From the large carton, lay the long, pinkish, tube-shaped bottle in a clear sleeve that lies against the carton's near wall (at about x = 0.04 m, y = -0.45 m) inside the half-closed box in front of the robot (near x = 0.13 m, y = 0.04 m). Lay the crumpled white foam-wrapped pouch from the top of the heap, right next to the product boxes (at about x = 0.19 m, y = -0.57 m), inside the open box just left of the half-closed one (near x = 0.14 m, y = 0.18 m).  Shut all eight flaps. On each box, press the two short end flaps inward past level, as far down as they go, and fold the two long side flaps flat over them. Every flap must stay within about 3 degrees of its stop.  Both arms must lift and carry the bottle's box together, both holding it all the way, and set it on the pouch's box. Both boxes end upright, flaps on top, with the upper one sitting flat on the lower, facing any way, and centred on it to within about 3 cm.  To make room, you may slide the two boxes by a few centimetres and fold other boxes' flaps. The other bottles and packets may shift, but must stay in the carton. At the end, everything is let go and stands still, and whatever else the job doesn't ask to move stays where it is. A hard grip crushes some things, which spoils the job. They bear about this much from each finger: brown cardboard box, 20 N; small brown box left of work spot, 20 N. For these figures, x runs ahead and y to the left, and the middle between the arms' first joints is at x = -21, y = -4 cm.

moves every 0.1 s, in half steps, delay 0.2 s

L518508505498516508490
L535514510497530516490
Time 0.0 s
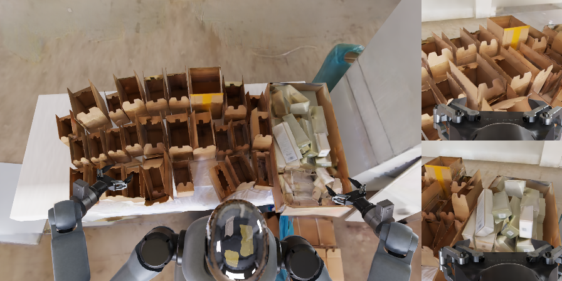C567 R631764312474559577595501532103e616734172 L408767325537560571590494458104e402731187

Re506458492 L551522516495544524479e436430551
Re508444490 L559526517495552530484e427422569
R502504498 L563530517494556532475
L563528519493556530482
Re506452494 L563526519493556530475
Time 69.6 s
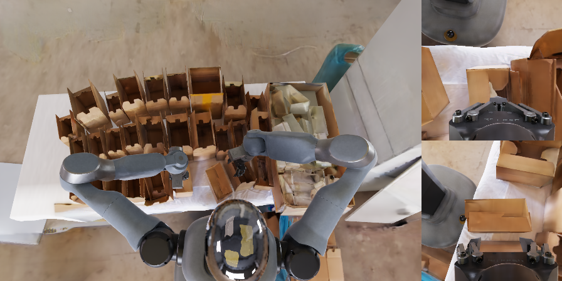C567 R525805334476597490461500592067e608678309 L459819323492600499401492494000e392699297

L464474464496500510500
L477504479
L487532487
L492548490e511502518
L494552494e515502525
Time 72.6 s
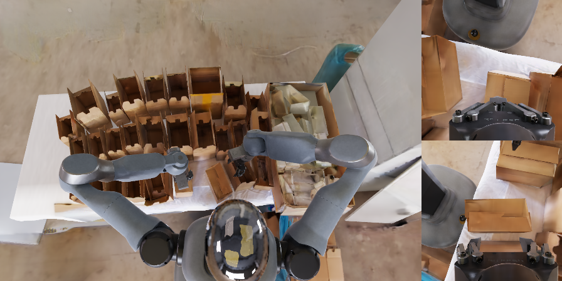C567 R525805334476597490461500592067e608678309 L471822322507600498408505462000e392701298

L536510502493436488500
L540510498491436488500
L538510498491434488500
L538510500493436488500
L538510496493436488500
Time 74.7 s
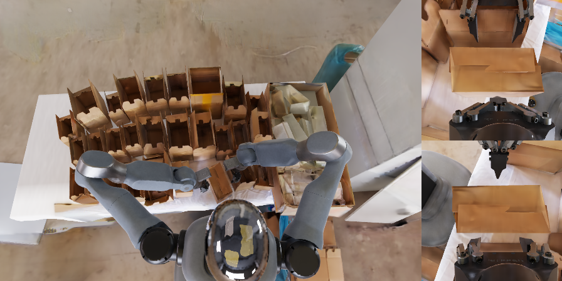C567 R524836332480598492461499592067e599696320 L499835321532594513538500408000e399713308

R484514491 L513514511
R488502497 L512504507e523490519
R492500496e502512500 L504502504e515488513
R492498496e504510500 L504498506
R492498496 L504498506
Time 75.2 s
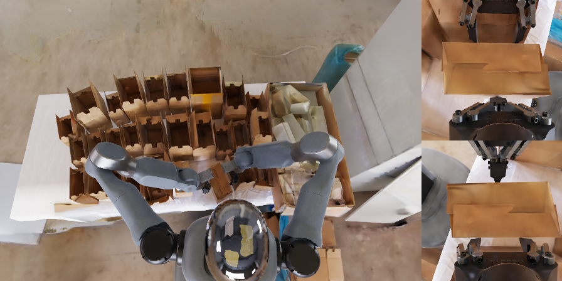C567 R523841332481598492461500592067e596700321 L500840322530594513538500408000e406712314

R492498496 L504498506
R492498496 L504498506
R492498496 L502498506
R492498496 L502498504
R492470496 L504470506
R490442494 L504442506
R492416496 L506416506
R492406490 L506406500e495416484
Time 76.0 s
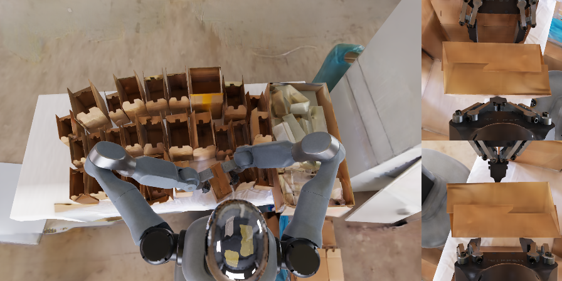C567 R522836332481598493462499592067e598697320 L500835323530595513539500408000e405707313

R494400492 L508400502e501404482
R492402492 L506400502
R488406493 L502406502
R486410493 L498408504e490422456
R468430494496500504500e491454484 L480430507e486426449
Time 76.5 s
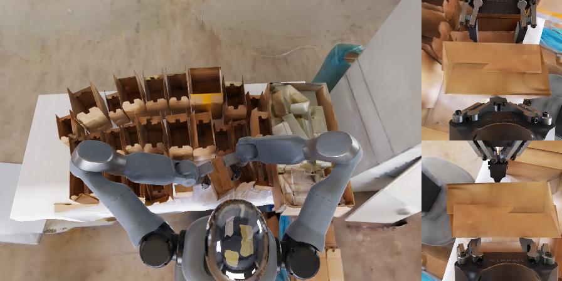C567 R522812332481598493462500592067e602683315 L500811322530595512539500408000e401691305

R452450496496504508500e482470495 L463452512504504498500
R426474497497506514500 L437476513502508498500
R408488500495508516500 L421488516502510498500e452482416
R400498499493508516500 L413496516500506498500e462478418
R398498503495508518500 L411496520500508498500
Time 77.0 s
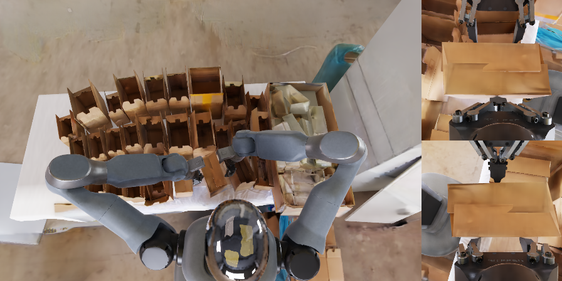C567 R509802332474596491467500594067e599678314 L487801324531594511532500405000e392682289

R398496501495510518500 L411498520500508498500
R398496501495510518500 L411498520502506498500
R400496501495510518500 L413496518502508498500e496470448
R400498501495510518500 L413496518500508496500e508456464
R416500500497506516500e467530518 L429500515500506498500
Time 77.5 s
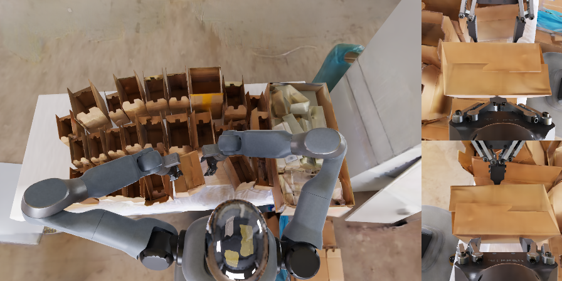C567 R486803334459591490476500597067e592688320 L463802328532594508523500403000e384680271

R436504499497504512500e473524513 L449508512500504498500
R464516496498502508500 L478518507
R480526493 L496528502
R492524490 L506528498
R492520492 L508522500
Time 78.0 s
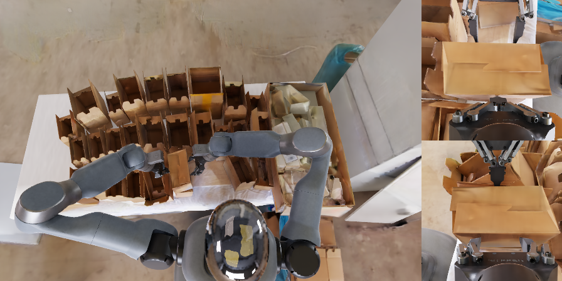C567 R474807335452587491481499598067e586695324 L450806330532595507519500402000e385676268

R492508494 L508510502
R492500492 L508500500
R492496492 L508498498
R492496492 L508498498
R492496492 L508498498
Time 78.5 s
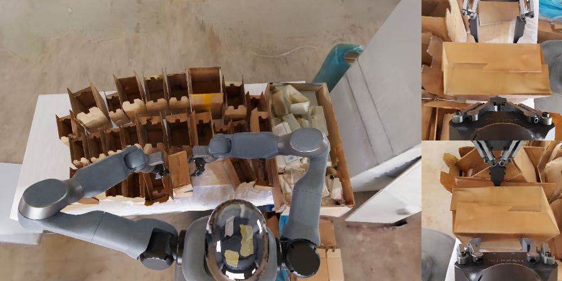C567 R474809335452587491481499598067e586697324 L450808330532594507519500402000e384678269

R492496492 L508498498
R492496492 L508498498
R492496492 L508498498
R492496492 L508498498
R502496494 L498498496
R514496495 L486496495
R522482497 L480484493
R524470503 L474474495
R526452505 L472456495
R528440505 L468444494
R540420508 L458426492
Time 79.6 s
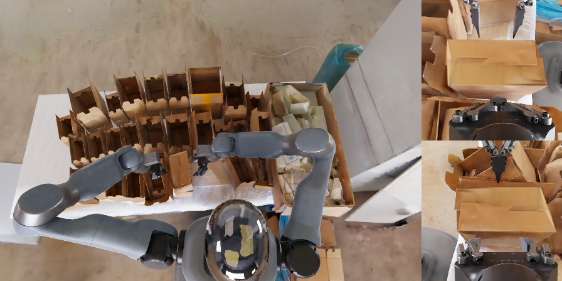C567 R478804335451587490480500598067e591692322 L446803329534594507519500402000e386673263

R549408510 L447414488
R543420510 L452426494
R532440506 L458444498
R518470499 L476472497
R504488500e500482494 L488492501
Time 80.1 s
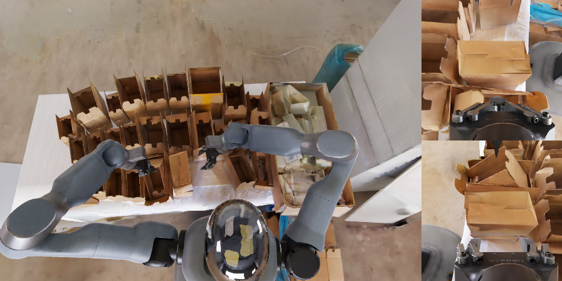C567 R488786337451587490480500598067e600682315 L436784327534594506518500402000e391662252

R500498496e494488498 L496502496
L496502498
hold
hold
hold
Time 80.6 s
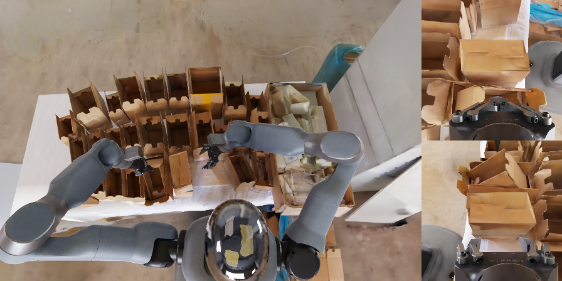C567 R489784337451586491480499598067e601679314 L435783327533594507519500402000e392660250

hold
L500500498500500500540
L500500498500500500540
L500500500500500500540
L502500500500500500532
L502500500500500500520
L502500500500500500510
hold
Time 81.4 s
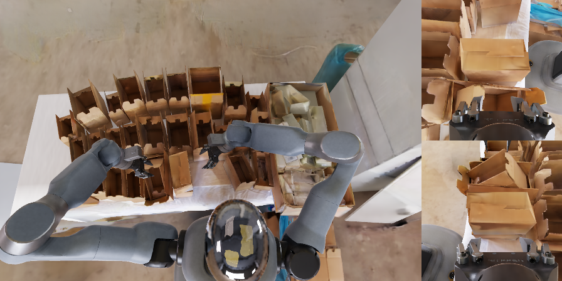C567 R489784337451587491480499598067e601679314 L435783327533594507519500402057e392660250

hold
hold
hold
hold
hold
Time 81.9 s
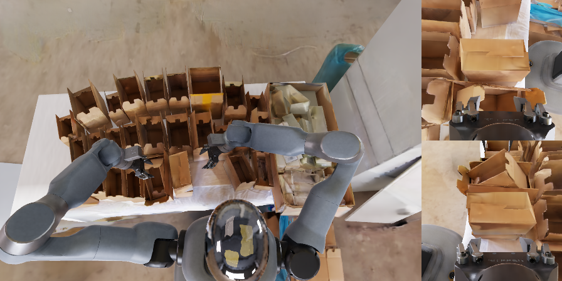C567 R489784337451586491480499598067e601679314 L435783327533594507519500402059e392660250

hold
hold
hold
hold
hold
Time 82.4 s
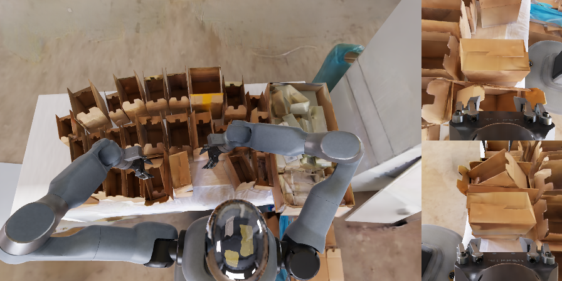C567 R489784337451586490480499598067e601679314 L435783327533594507519500402059e392660250

hold
hold
hold
hold
hold
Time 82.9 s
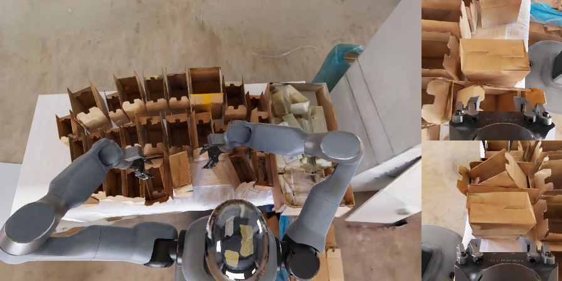C567 R489784337451586490480499598067e601679314 L435783327533594507519500402059e392660250

done
